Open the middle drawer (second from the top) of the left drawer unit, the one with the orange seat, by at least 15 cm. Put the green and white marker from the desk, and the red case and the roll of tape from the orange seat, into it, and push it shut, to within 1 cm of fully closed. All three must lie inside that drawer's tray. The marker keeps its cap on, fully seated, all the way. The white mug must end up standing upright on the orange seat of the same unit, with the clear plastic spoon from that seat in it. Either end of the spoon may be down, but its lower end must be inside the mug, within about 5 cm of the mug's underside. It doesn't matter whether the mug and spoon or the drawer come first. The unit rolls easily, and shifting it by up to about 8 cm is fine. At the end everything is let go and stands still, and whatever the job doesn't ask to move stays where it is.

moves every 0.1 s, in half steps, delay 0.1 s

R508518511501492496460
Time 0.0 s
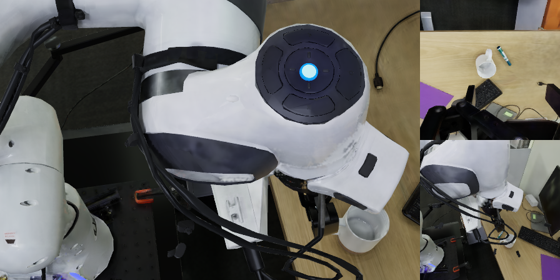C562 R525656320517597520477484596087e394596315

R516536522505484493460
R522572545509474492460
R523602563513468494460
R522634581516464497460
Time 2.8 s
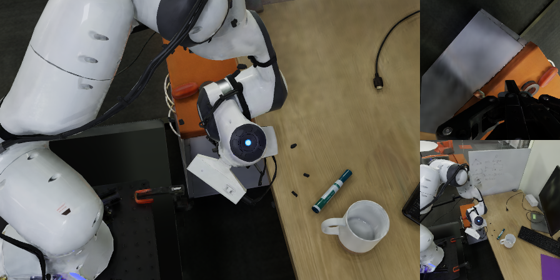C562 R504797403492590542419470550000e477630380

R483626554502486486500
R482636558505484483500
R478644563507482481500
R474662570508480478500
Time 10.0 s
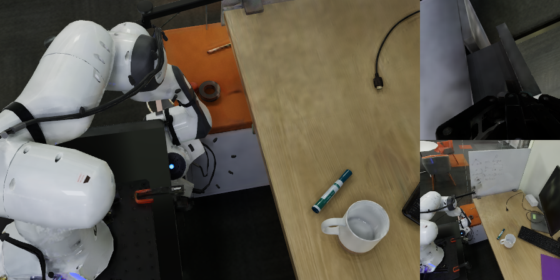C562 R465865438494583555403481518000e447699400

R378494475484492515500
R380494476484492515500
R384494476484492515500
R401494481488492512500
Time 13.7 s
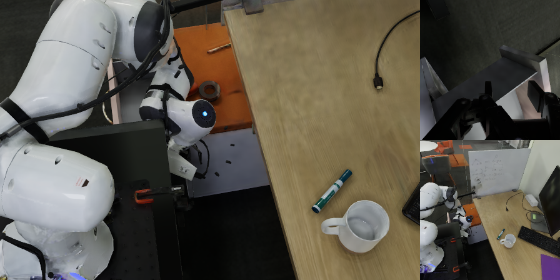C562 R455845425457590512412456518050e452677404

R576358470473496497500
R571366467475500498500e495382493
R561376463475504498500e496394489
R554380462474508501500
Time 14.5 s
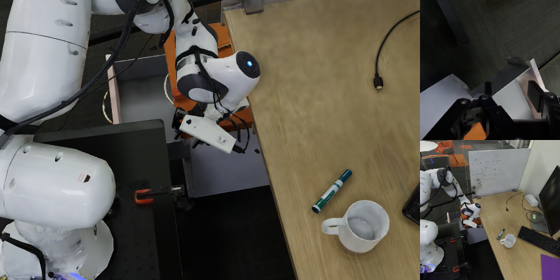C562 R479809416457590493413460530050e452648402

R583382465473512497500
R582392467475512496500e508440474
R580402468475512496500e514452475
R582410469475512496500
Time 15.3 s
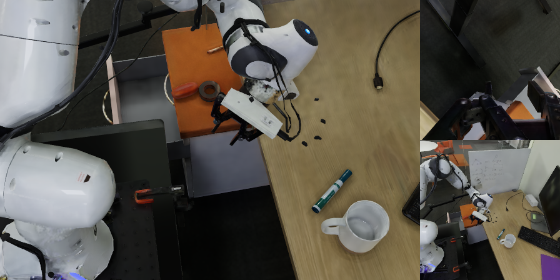C562 R504780403455587480418468547050e456634395

R636442478469514495500
R652446473464514494500
R676456463460514493500e597578483
R694464458458514491500e614598476
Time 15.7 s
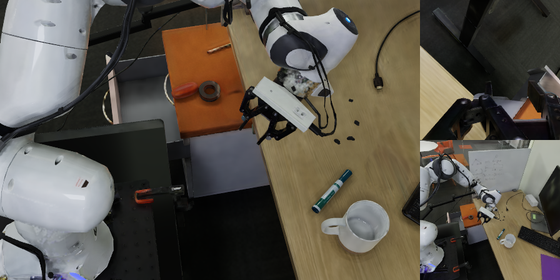C562 R520768398452584475422473557050e463635392

R701478453459514489500
R702486450461512486500
R686500451465508484500
R671508454467504483500
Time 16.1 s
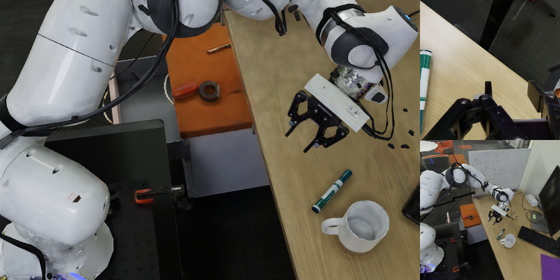C562 R546762388452581468427483566050e479645387

R643520459469500483500
R621528463471498483500
R589542464475496486500
R565550466480494489500
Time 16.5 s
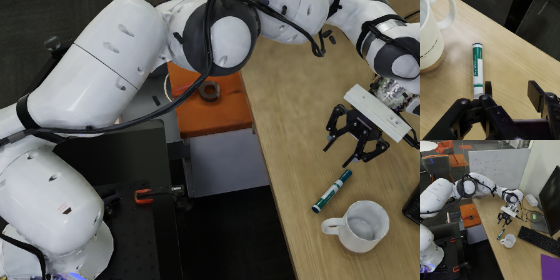C562 R564762379454581463429492570050e490657380

R543540480484494491500
R532524494484494493500
R526510508486494492500
R525502514488494492500
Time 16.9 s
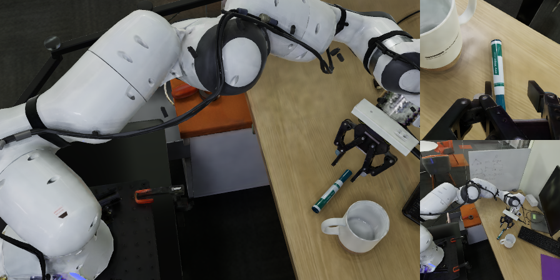C562 R568768374455580461429494570050e494664377

R522500512488494492500
R520500509488496492500
R518502509491496493500
R515502514495496493500
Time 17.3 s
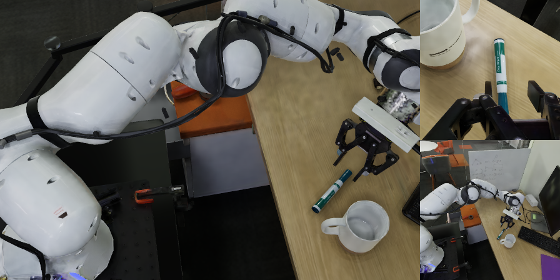C562 R570768374456579458428497569050e494665377

R513498514497498494500
R510496512e503500495
R507494507
R503496506
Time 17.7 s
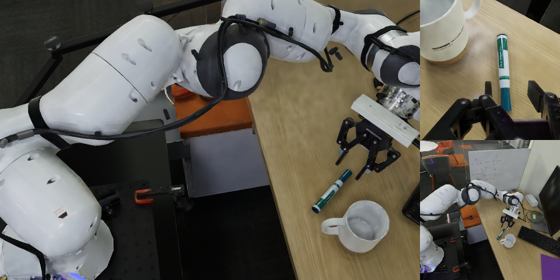C562 R571768375459579454427501568050e494667377

R497500505
R494500503
R494500503
R494498503
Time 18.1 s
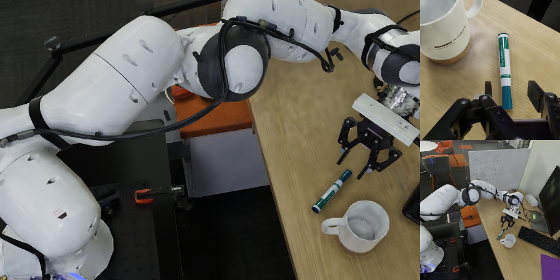C562 R572768375459579455427501568050e494667376

R497496505
R499494504
R498494502
R498496500
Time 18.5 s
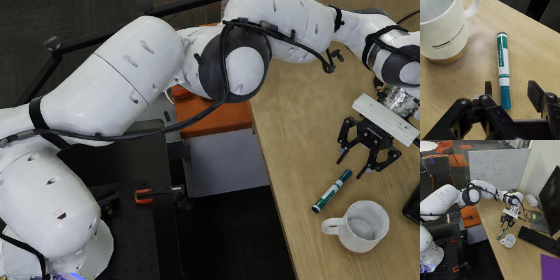C562 R572768376459579455427501568050e495667376

hold
R495502497
R495502497
R495502497
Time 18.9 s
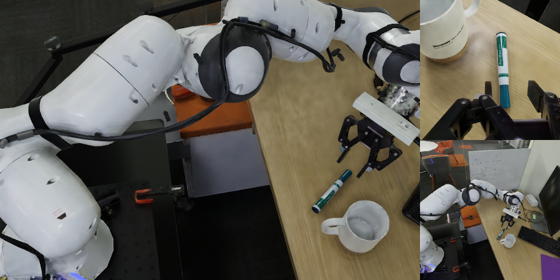C562 R572768376459580456427500568050e495667376

hold
hold
hold
hold
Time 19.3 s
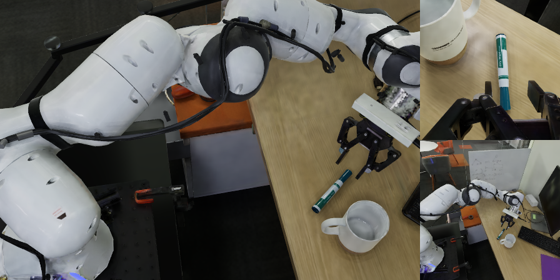C562 R571768375458579456427500569050e495666376

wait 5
R504502499
R504500499
R506500499
R501516492
R498532486498498500500
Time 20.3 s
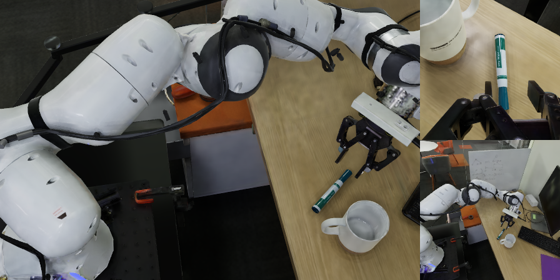C562 R571768376458579456427500569050e494666376

R488546480
R482556479497498505500
R480558479495498505500
R482554479495498505500
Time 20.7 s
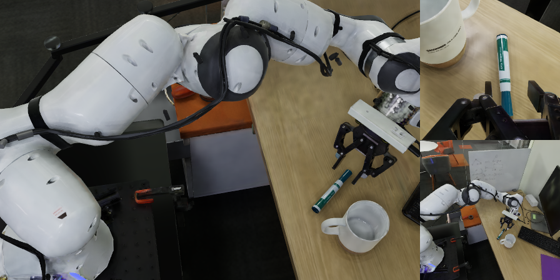C562 R569772373458579455428500569050e494667376

R487546482497496505500
R489538486
R494528491
R499518496
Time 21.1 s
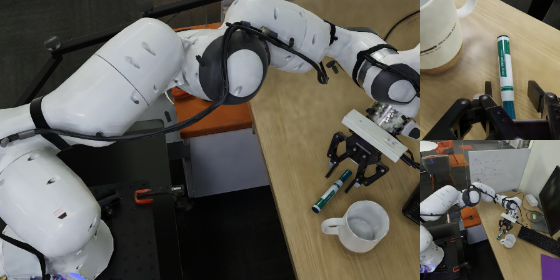C562 R566778371456577454428500569050e494670377

R502514498
R502512500
R502512500
R502512498
R502510498
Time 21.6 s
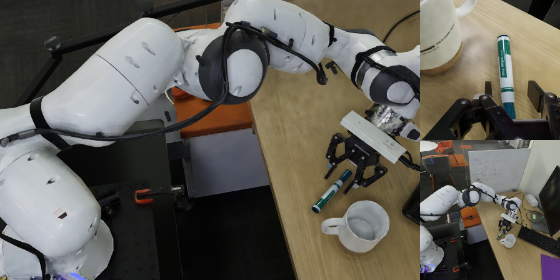C562 R566779370456577454428500569050e494670377

R502510500
R502506500e507508491
R504502501
R505500503
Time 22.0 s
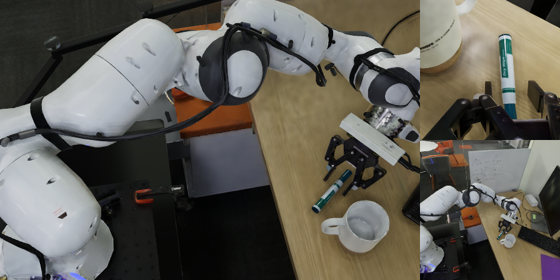C562 R566780370456577453427500568050e494671377

R504498501
R506496501
R504498499
hold
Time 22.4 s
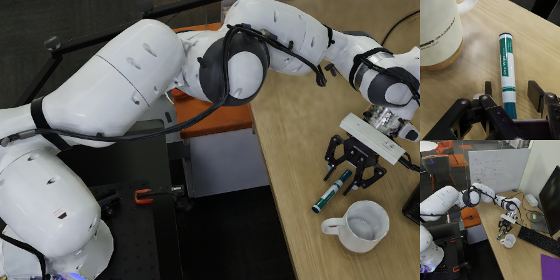C562 R566780370457577453426500567050e494671377

hold
R498498502
R496496503
R496496503
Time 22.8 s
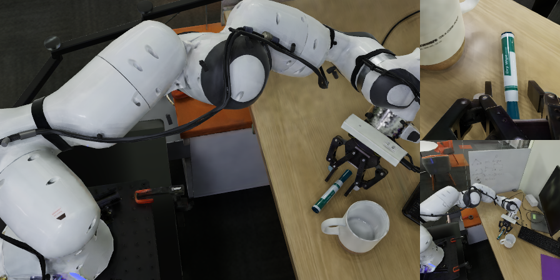C562 R567780370457577453426499567050e495671376

R496496503
R496496501
R496496501
R496496501
R496496501
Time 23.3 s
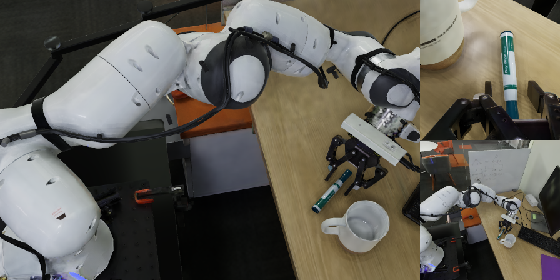C562 R567780370457577453427500568050e495671376

R496496501
R496496501498502502460
R496496501498502502460
R496498501498500502460
R500500500500500500462
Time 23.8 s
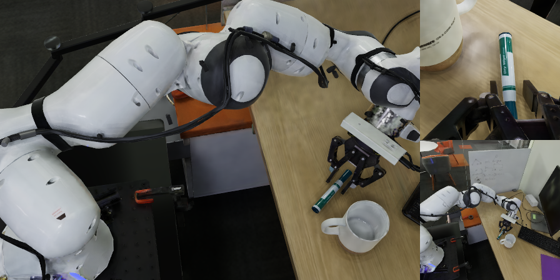C562 R566780370456577453427500568033e495671376

R500502498500500500471
R500502498500500500481
R500502498500500500484
R500502498500500500484
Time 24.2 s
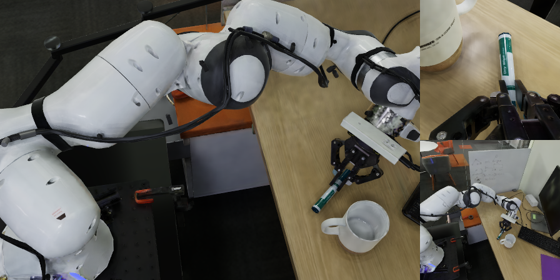C562 R566780370456577453427500568016e494670376

R500502498500500500484
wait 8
R495482497506496499490
R491464493512494498490
R481432497521486494490
R472400505529480491490
R443368520538472485490
R411350534544468482490
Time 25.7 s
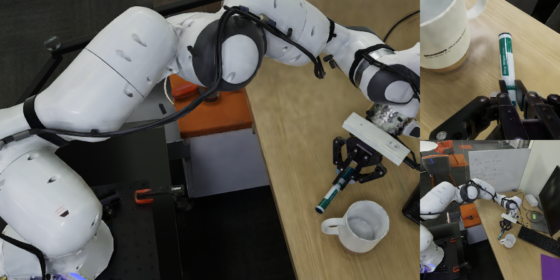C562 R567773370461581456423497563016e490659379

R370344547547468478490
R324352541545472480490e319222461
R278380520539482481490e310234413
R247410493535490482490
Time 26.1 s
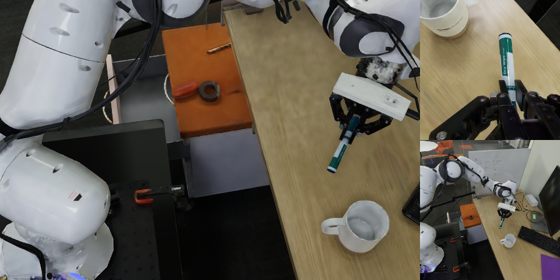C562 R566746387486594469412502547016e471628382

R226438491535500478490
R214456501536506475490
R219492506533510480490
R259526502527508493490
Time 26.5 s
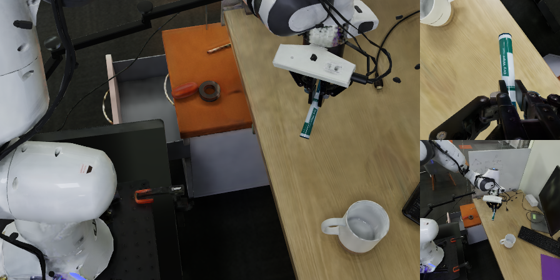C562 R544727395509598481412517545016e448601367

R303532522530506495490
R368512537529506493490
R389506560529504479490
R386512579527500469490
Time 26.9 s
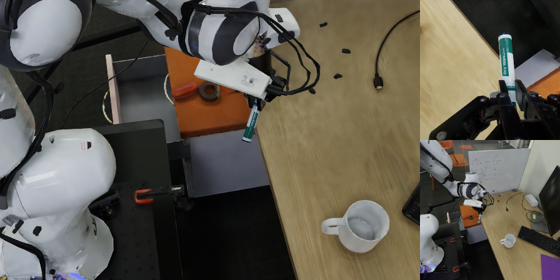C562 R517731396517598487415521548016e443590343

R380532592524494461490
R379550598521490458490
R391576598517488460490
R405596598515486461490
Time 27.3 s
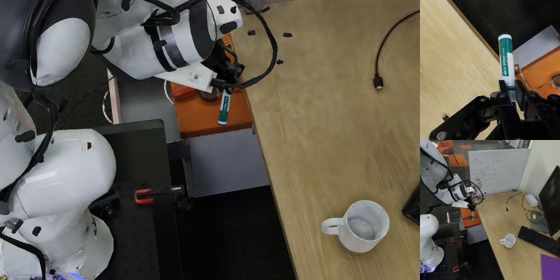C562 R502733408536593498419532549016e443590340

R418620600512484465490
R447602578508488474490
R456610585508486476490e403596688
R475584567505488483490e432580636
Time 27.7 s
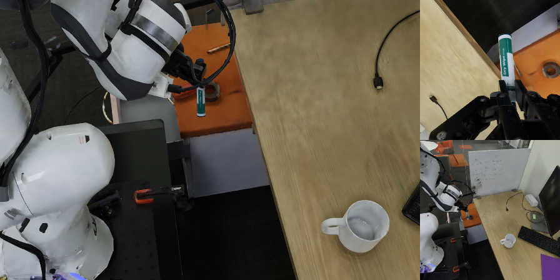C562 R488746419550586508422541547016e432595361

R467604581508484490490
R459624592511482494490
R455648601511480502490
R451668602509478507490
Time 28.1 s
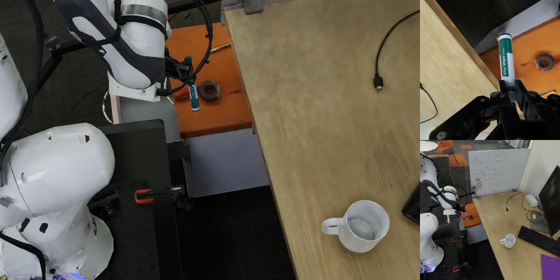C562 R483758430556581517422545543016e423607379

R455674591506478511490
R463668582505480515490e556632600
R475652567505484515490e572616577
R480634558507488515490
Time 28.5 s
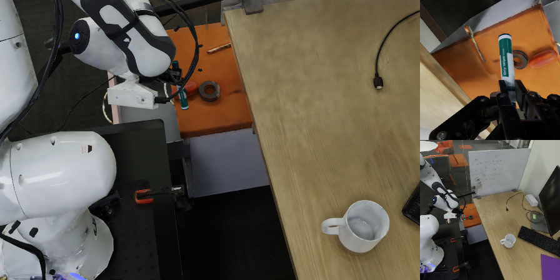C562 R474780443550582527415540535016e424624394

R482626548509490517490
R479622540511490518490
R473628531509490519490
R470632524509488517490e598604524
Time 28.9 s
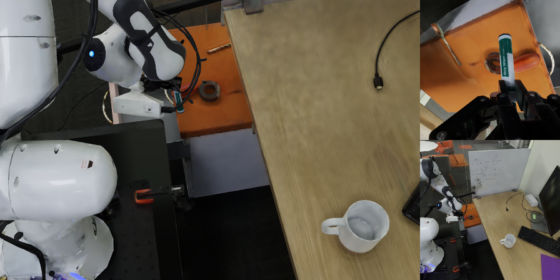C562 R471797450542584534410531532016e435637401

R467636518505486515490e596612518
R464638514503484516490
R464636516500482512490
R461634521498480511490
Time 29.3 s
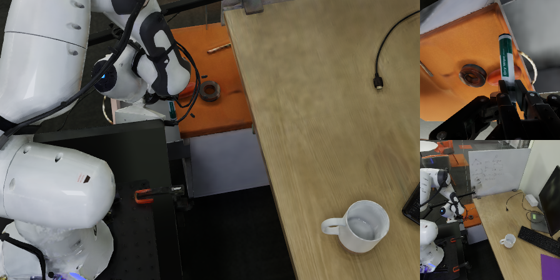C562 R466814453532585540406523527016e447651404

R448640525499478506490e539640503
R438648527499476504490e530652497
R439652521498474500490
R447652513497474496490
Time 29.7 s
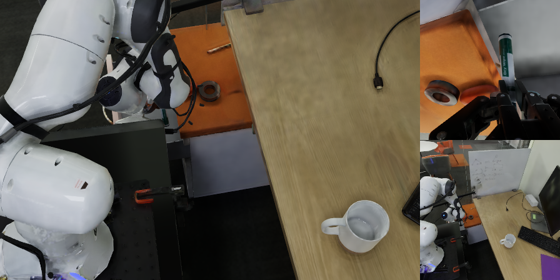C562 R458830457525586544404519518016e451667405

R460648505496472489490
R465646500497470482490
R473622507500468478490e460632479
R476600516502468475490e451614478
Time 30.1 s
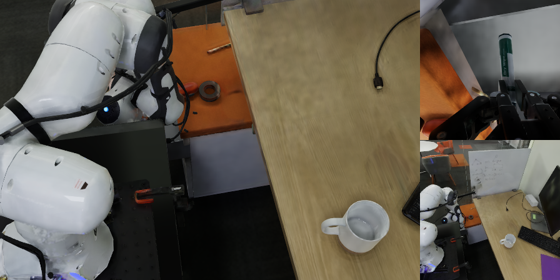C562 R453849458524585547403523508016e450685403

R474590488499470480490
R471586460493474485490
R480568457494480489490
R492548465494486491490
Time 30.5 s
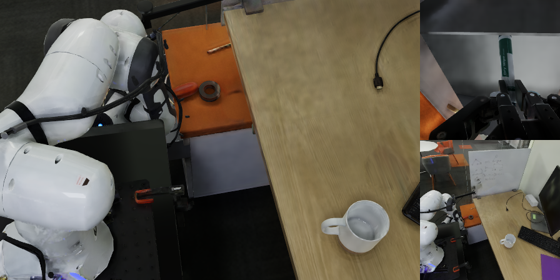C562 R448860457525583550405530498016e445697401

R501528482497490492490
R505516491497490494490
R503510493497492494490
R502512489495492495490
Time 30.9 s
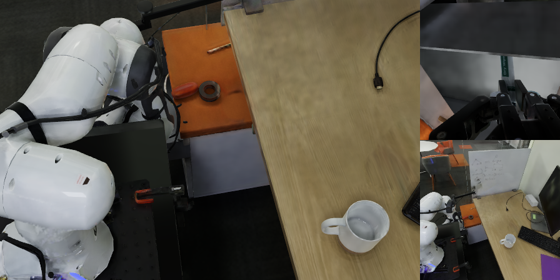C562 R448863455525583550405531496016e444701400

R500512486495494495490
R498510488495496497490
R497508492
R499504496
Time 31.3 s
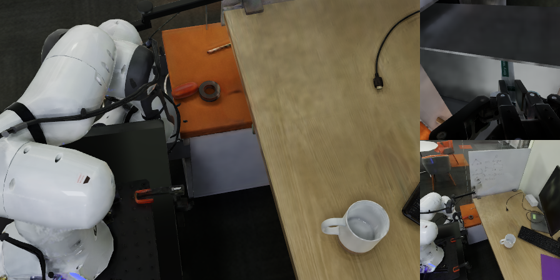C562 R448864454525583550406533492016e443702400

hold
hold
hold
hold
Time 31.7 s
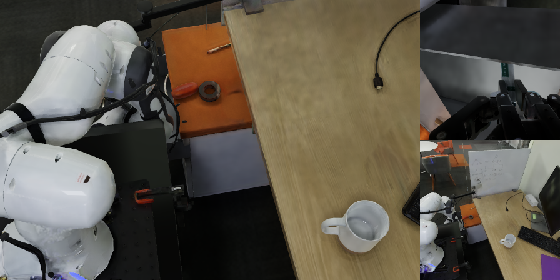C562 R448865454525583550406534492016e443702400

hold
hold
hold
R500498500500500500540
